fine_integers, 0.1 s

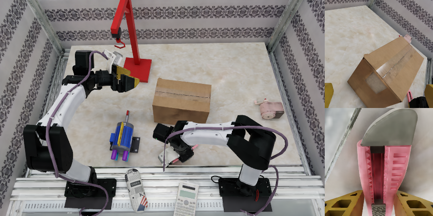R 142 -65 14, 9 -10 -99, 83 55 2, 29. L 366 132 252, 32 -88 -35, -75 -46 47, 93. Camera -169 3 956, 49 2 -87, 0 -100 -2
14236,-6544,1403,14268,26584,-727,2946,36565,13216,25174,19174,-6986,9071,9300

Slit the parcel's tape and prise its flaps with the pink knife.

14323,-6650,4488,14912,26205,-141,0,36555,13214,25176,19173,-6986,9069,9300
